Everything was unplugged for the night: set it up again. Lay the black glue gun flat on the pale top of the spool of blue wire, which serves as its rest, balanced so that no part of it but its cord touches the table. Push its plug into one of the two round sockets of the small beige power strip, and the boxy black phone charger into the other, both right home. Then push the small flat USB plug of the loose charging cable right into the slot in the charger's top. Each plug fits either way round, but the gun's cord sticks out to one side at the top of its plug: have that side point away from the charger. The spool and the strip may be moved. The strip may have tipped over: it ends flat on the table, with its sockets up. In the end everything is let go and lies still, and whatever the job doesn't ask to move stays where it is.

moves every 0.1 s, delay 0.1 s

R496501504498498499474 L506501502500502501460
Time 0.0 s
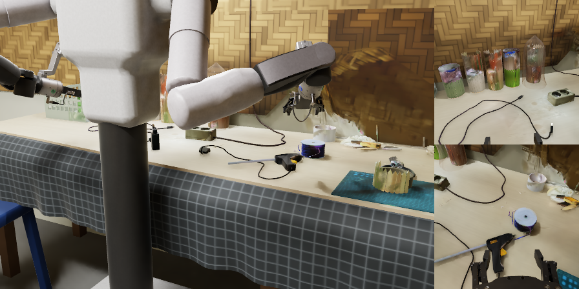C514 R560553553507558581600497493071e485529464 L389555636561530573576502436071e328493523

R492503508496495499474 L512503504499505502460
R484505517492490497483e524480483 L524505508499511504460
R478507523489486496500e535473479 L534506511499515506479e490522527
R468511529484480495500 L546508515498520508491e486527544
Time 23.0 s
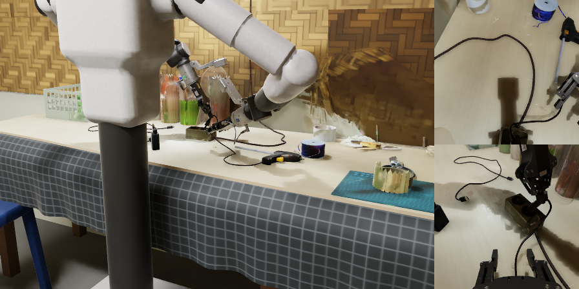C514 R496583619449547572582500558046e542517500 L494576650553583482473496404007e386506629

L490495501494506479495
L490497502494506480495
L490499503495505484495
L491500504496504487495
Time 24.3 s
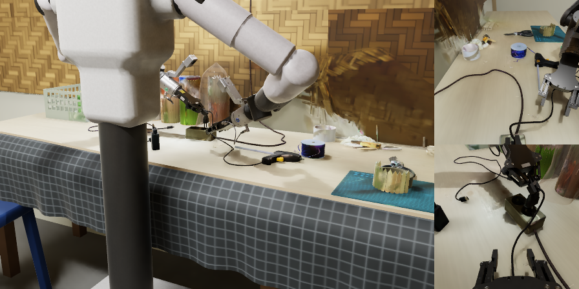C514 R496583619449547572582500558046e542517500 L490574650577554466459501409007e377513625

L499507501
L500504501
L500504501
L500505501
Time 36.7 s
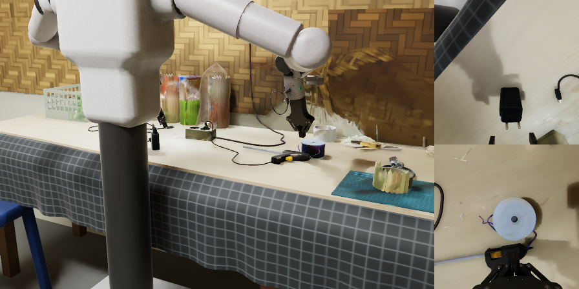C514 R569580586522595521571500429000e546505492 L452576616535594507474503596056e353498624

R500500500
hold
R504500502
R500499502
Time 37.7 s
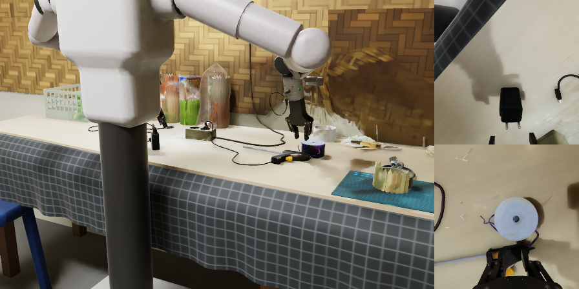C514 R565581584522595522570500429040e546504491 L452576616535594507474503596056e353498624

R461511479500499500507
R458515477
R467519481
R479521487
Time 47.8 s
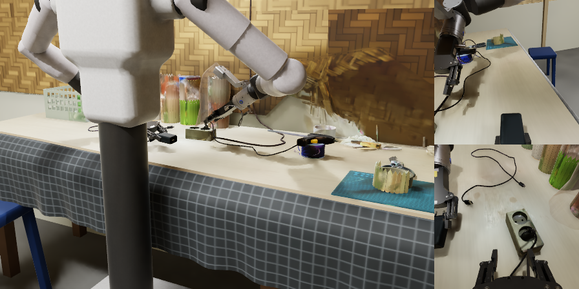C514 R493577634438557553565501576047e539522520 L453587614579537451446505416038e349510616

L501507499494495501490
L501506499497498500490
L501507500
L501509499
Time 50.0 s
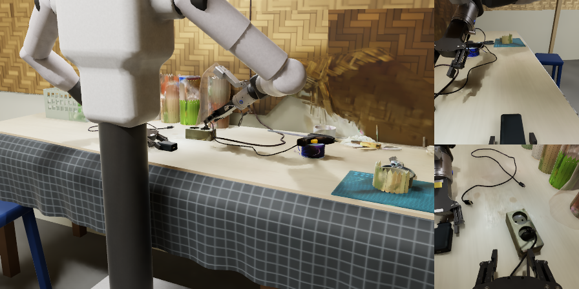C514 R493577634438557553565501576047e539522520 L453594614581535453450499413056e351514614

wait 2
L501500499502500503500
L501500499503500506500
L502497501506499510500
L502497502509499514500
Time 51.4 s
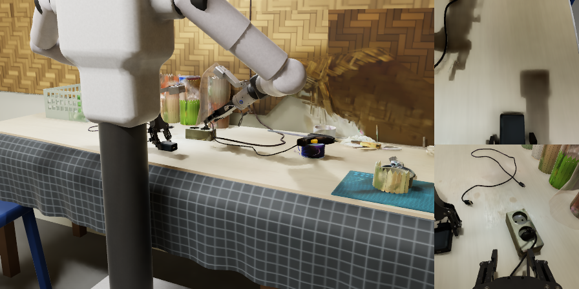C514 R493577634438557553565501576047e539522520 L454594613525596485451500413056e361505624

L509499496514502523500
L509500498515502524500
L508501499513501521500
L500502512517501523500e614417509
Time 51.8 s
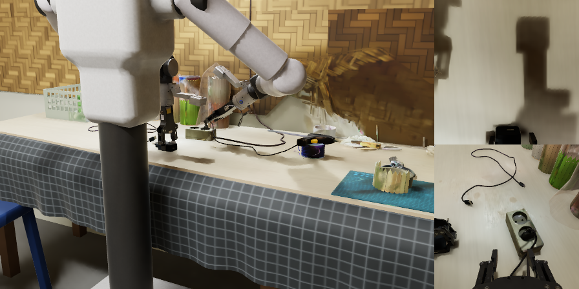C514 R493577634438557553565501576047e539522520 L458595607500600495450496414056e387500630

L496501519518501522500e600430498
L496499523518500518500e582445489
L499497524514501510500e549466489
L503497516507502503500
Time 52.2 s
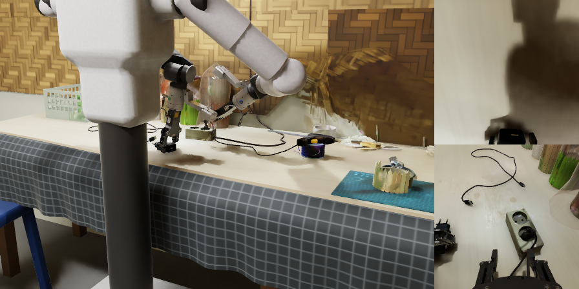C514 R493577634438557553565501576047e539522520 L457595610480597512449500414056e411484631

L500500505
L500500502
L499500502
L499500502
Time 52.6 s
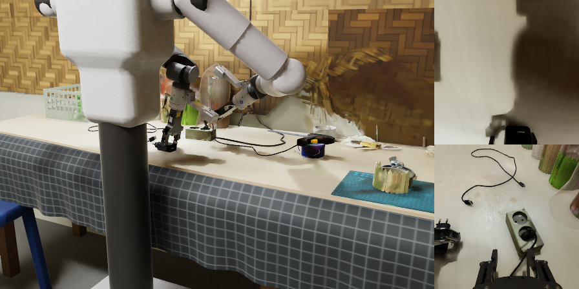C514 R493577634438557553565501576047e539522520 L457595611479597512449500414056e414482630

L500500502
L500499502
hold
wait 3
L500500500500500500460
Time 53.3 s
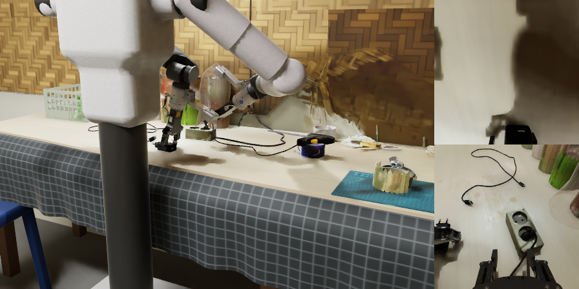C514 R493577634438557553565501576047e539522520 L457595611479597513449500414056e414482630

L500500500500500500460
L500500500500500500460
L500500500500500500463
L500500500500500500463
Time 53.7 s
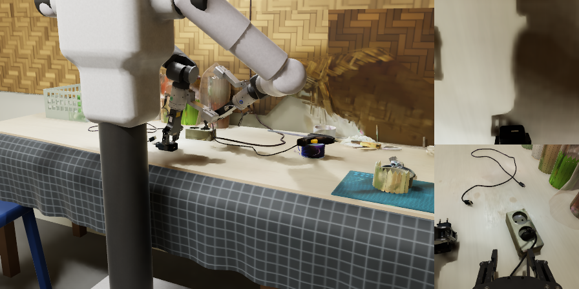C514 R493577634438557553565501576047e539522520 L457595611479597513449500414038e414481630

L500500500500500500463
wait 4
L501495500498500497490
L501489501497500495490
L503478504494500490490
L505471506492500487490e471458508
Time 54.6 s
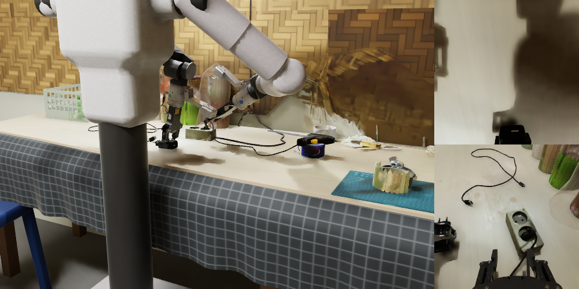C514 R493577634438557553565501576047e539522520 L458591611487599508449500414038e407476632

L507470516491498482490e457460508
L509473526490497478490
L510478531489496477490
L511481532489496477490
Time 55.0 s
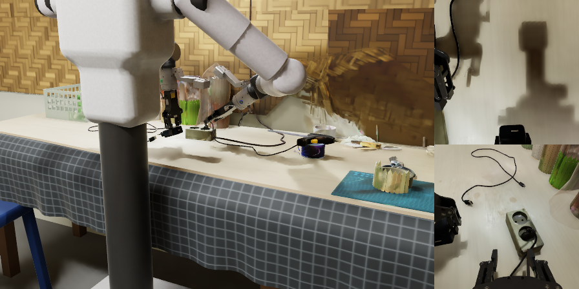C514 R493577634438557553565501576047e539522520 L463580619517598492451502413038e389468635

L512484532488496476490e442517498
L511485534488495476490e446526496
L511487533488495476490
L512487533488495476490
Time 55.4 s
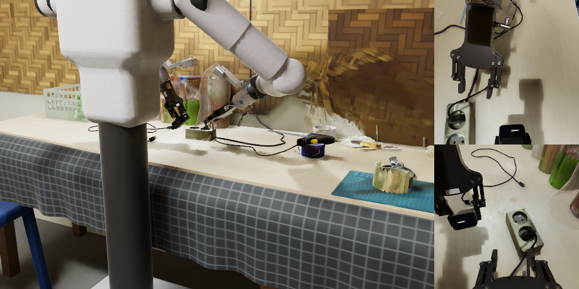C514 R493577634438557553565501576047e539522520 L470573631550583478456503410038e370473634

L512488533488496476490
L511490533488496476490
L511491533488496477490
L511492533488496477490
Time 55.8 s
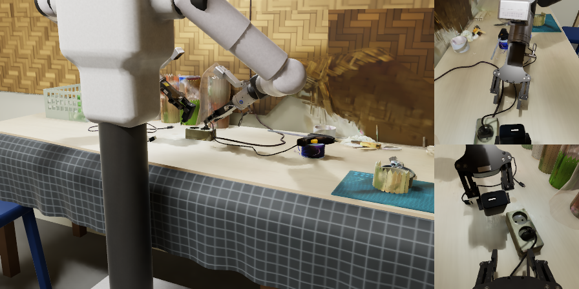C514 R493577634438557553565501576047e539522520 L475566644577555468461502408038e366484633

L512495529490496479490e513544496
L511500525491497481490e518546494
L508508516493498486490
L505518510496498493490
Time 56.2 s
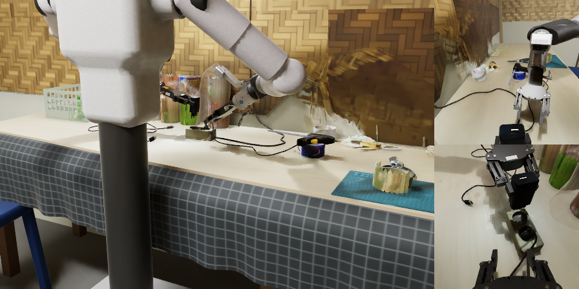C514 R493577634438557553565501576047e539522520 L480564654590528466465500406038e371498631

L502519503498499497490
L501517500
L501510499
L501504498
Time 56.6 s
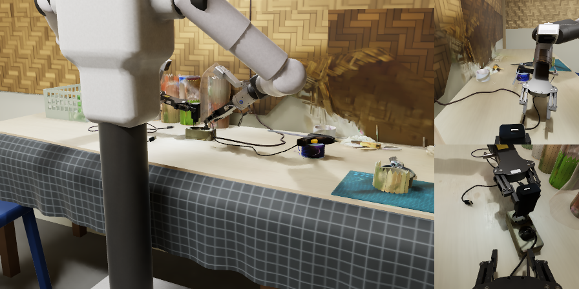C514 R493577634438557553565501576047e539522520 L480570655591526467466499406038e376505630

hold
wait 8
L499502501501500500490
L498504502503500499490
L498506501
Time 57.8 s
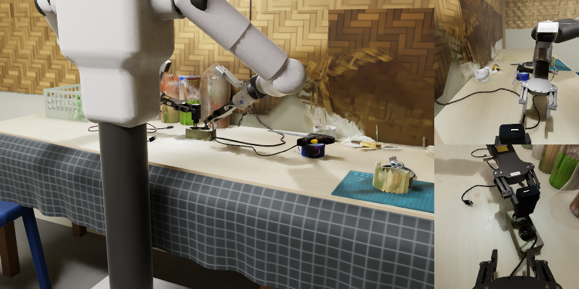C514 R493577634438557553565501576047e539522520 L480571655591525467465502406038e377506629

L499507500
L500506500
L500505500
L500504500
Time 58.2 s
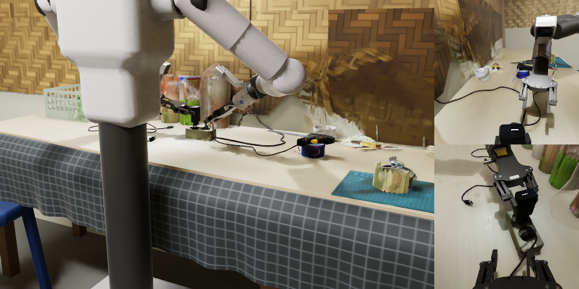C514 R493577634438557553565501576047e539522520 L480573655591525467466502406038e378507629

L500504500
L500504500
L500504500
L500503500
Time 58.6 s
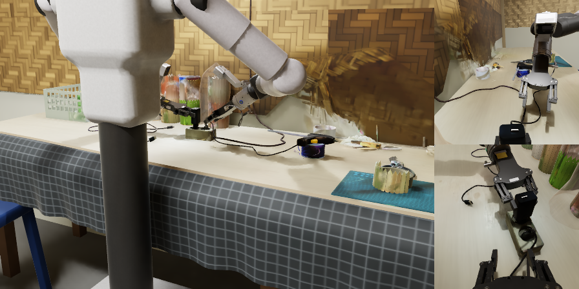C514 R493577634438557553565501576047e539522520 L480574655591525467466502406038e379508628

L500503500
L500504500
L500504500
L500503500
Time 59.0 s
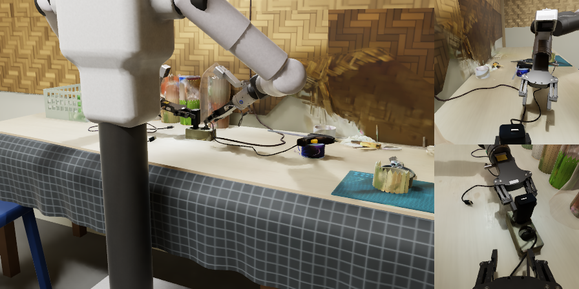C514 R493577634438557553565501576047e539522520 L480576655591525467466502406038e380509628

hold
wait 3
L500501499
L500503499502500500490
L500505499
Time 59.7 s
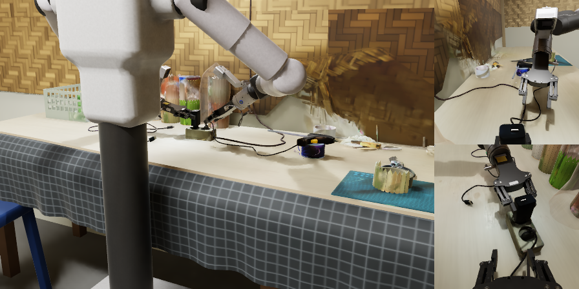C514 R493577634438557553565501576047e539522520 L480576655591525468466503406038e380510628

L500505499
L499508499
L498510498
L497511498
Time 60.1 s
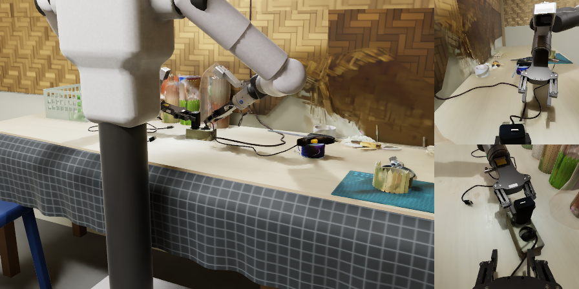C514 R493577634438557553565501576047e539522520 L480578655591525468466505406038e381511627

L496514498
L496513498
L497509498
L496509498
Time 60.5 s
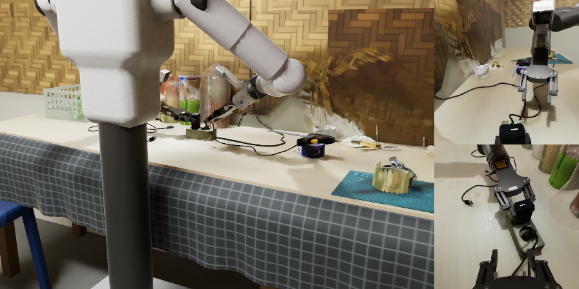C514 R493577634438557553565501576047e539522520 L480579655592524468466505406038e382512626

L497505499
L498502500
L498502500
L498500500
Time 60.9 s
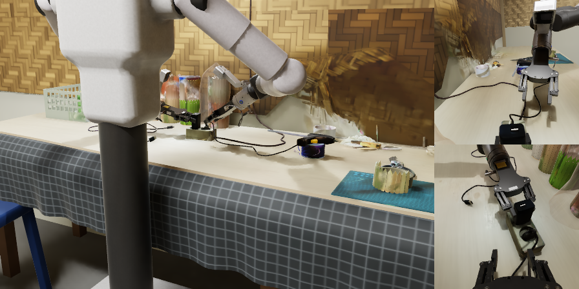C514 R493577634438557553565501576047e539522520 L480579655591525468466504406038e382512627

L499497501
L499497501
L499498502
L499500502
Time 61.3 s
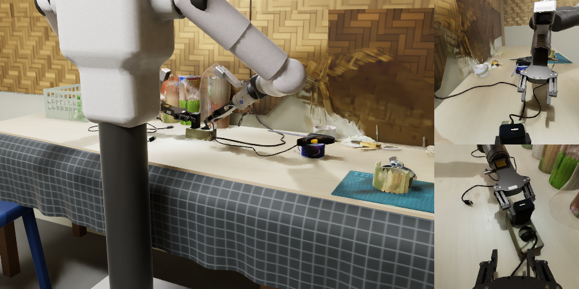C514 R493577634438557553565501576047e539522520 L480579654591526467465504406038e381511627

L499500502
L499500502
L499500502
L499500502
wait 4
L501500500500500500519
L501500499500500500519
L501500499500500500517
L500501498
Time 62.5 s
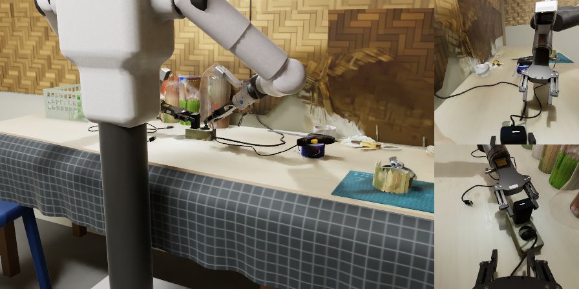C514 R493577634438557553565501576047e539522520 L480578655591526468466504406056e381511627

L496499500
L491497501
L483491504
L478488506
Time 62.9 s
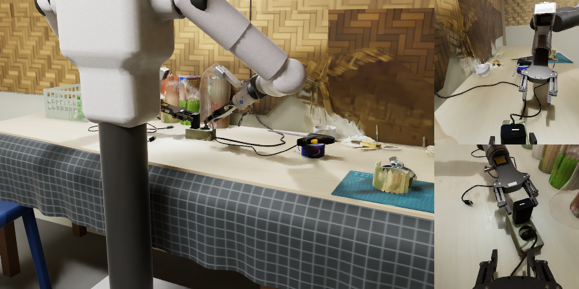C514 R493577634438557553565501576047e539522520 L477577656591526468466504406056e379509628

L481489506
L487492504
L494496500
L498498499
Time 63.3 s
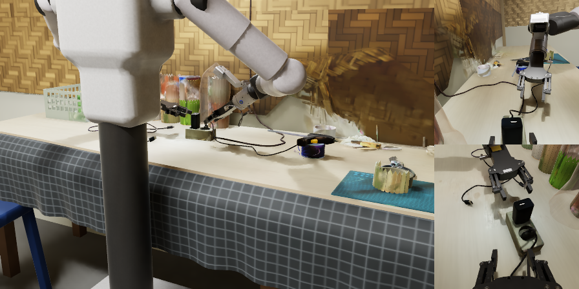C514 R493577634438557553565501576047e539522520 L471574658591526468466504406056e374507628

L500499498
hold
hold
hold
L499501498502502500471
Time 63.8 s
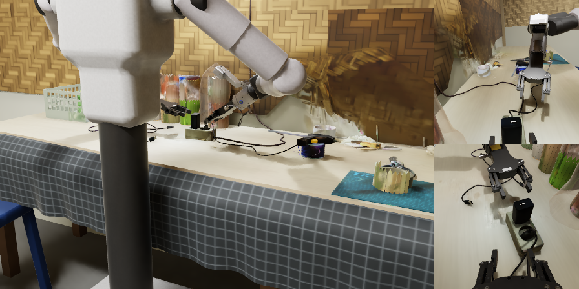C514 R493577634438557553565501576047e539522520 L471574658591526468466504406056e374506628

L497501497504504500471
L495502495509507501480
L493503494513509501500
L490502494518512501500
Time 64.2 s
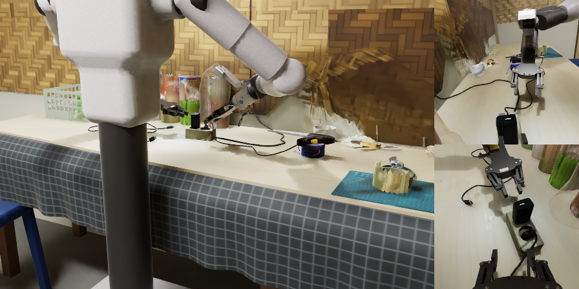C514 R493577634438557553565501576047e539522520 L468575656588531463457515411027e374505629

L487503493521514502500
L487501493522515502500
L487501492522515501500
L487501492522516501500
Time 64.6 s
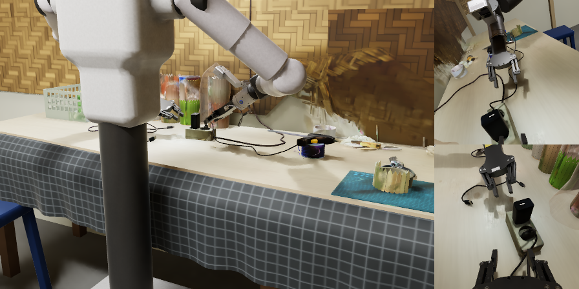C514 R493577634438557553565501576047e539522520 L463577653578546457439539431027e372499631

L486502491522516501500e485488500
L487500492522515501500e481490498
L489498493521514500500
L489499491521515500500
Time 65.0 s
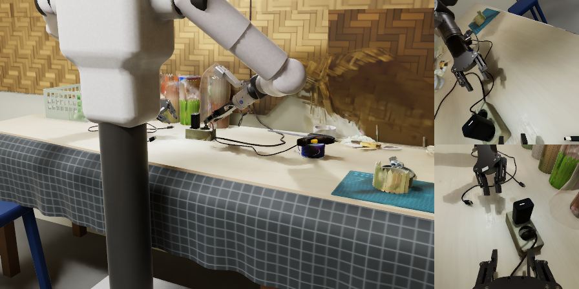C514 R493577634438557553565501576047e539522520 L456579649566563459425554462027e366494631

L489499491521516500500
L488499491522516501500
L489499491522515501500
L489499490521516500500
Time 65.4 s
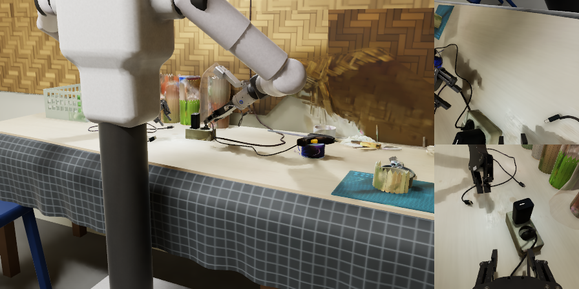C514 R493577634438557553565501576047e539522520 L450581647555577468419558499027e358489629

L489500489521516500500
L489500490522515501500e477499489
L489500489521516501500e478500488
L488501488521516501500
